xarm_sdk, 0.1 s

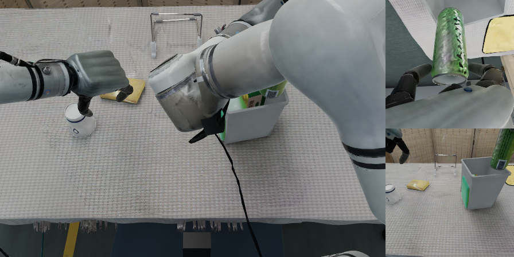R 410 -187 324, -14 -60 -79, 97 -23 1, 55, tips 15 86 135, 9 134 155, -3 82 89, -22 83 86, -36 84 76. L 371 161 246, -9 15 -98, 51 -84 -17, 56, tips -4 83 134, 11 131 148, 17 78 85, 32 81 77, 49 80 70. Camera -1 -1 849, 45 -2 -89, -7 -100 -2
right.set_servo_cartesian([409.9, -186.5, 324.0, 179.5, 38.2, 76.2])
right.set_gripper_position(446)
right.move_thumb(14.5, 85.9, 134.9)
right.move_index(8.8, 134.1, 155.0)
right.move_middle(-2.9, 81.7, 89.4)
right.move_ring(-21.7, 82.9, 85.7)
right.move_little(-36.4, 83.8, 75.5)
left.set_servo_cartesian([370.5, 160.9, 246.2, -169.9, -0.1, 31.4])
left.set_gripper_position(472)
left.move_thumb(-4.1, 82.9, 133.6)
left.move_index(10.7, 131.4, 147.9)
left.move_middle(16.9, 78.2, 85.4)
left.move_ring(31.7, 81.2, 76.7)
left.move_little(49.3, 80.3, 69.8)

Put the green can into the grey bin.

right.set_servo_cartesian([408.2, -190.1, 290.0, 180.4, 37.7, 76.8])
right.set_gripper_position(221)
right.move_thumb(14.5, 85.7, 135.1)
right.move_index(8.8, 133.8, 154.9)
right.move_ring(-21.7, 82.8, 85.8)
right.move_little(-36.4, 83.8, 75.6)
left.set_servo_cartesian([370.6, 160.6, 246.2, -170.0, -0.1, 31.3])
left.set_gripper_position(456)
left.move_thumb(-4.0, 82.3, 134.1)
left.move_index(10.7, 132.0, 148.0)
